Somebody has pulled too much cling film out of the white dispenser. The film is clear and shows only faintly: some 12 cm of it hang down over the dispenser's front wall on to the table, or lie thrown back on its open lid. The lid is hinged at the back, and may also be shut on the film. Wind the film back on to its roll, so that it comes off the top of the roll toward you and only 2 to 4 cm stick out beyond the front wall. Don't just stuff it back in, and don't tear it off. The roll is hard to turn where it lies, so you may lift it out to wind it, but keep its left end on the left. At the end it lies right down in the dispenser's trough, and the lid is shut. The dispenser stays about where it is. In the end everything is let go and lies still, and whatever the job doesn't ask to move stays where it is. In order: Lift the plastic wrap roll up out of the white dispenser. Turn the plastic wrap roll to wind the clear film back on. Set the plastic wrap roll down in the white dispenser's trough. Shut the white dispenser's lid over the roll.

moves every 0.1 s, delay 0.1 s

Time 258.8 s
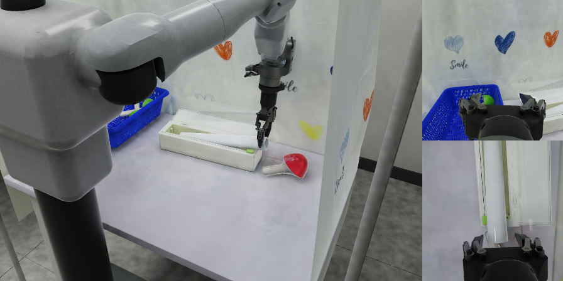C534 R538689523494599486539515591072e527557463 L419657553559525577579500439089e324638424

hold
hold
R498500495504499498500
R497500491509498496500
R496500489515497495500
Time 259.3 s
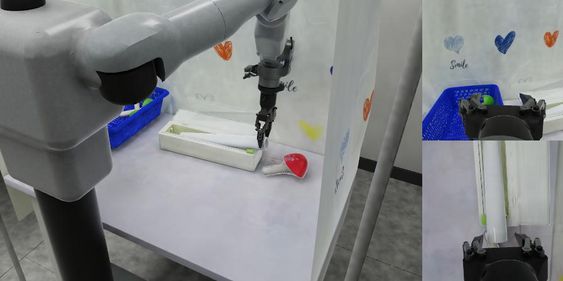C534 R538690522498600492539508592072e530553459 L419657553559525577579500439089e324638424

R497500491519496493500
R496501491521496493500
R496501493521496493500
R497503494520496493500
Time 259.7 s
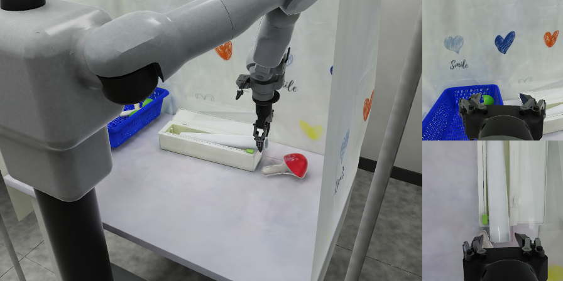C534 R539690522510597523532475591072e537549443 L419657553559525577579500439089e324638424

R497504495520496493500e519514460
R497504494521496493500e518520463
R496506493521497494500
R497508492520497494500
